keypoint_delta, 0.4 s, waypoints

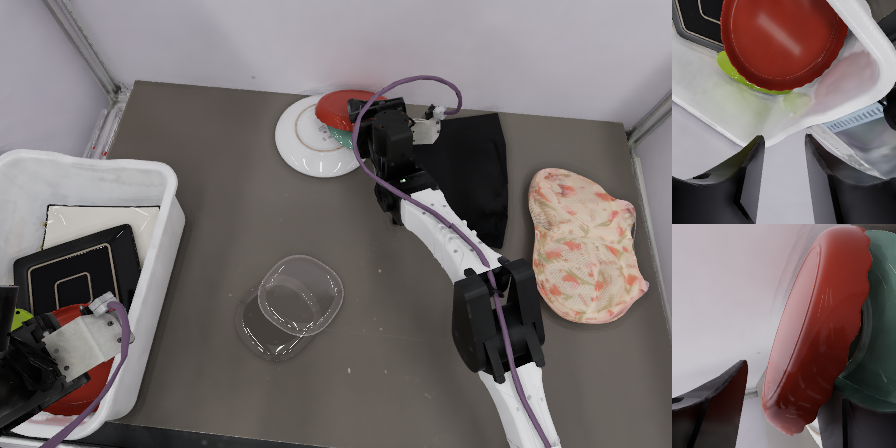R 48 685 550, -8 30 95, 25 93 -28, 53. L -365 534 43, -19 94 29, 52 34 -78, 35. Camera 770, 0 91 41, 100 -1 0

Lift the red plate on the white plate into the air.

R503509501511555484485457512 L500500500501502495497500503
